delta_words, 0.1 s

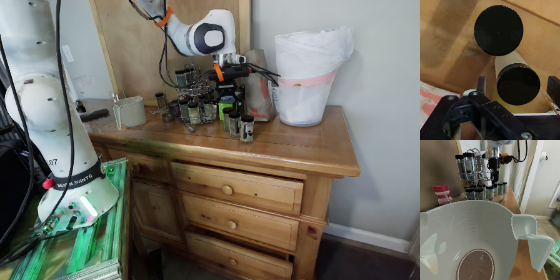R 42 286 780, 0 100 -1, -100 0 3, 72. Camera 364, -5 46 88, 99 11 0

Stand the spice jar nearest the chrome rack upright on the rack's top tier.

R near 4 tipaway 0
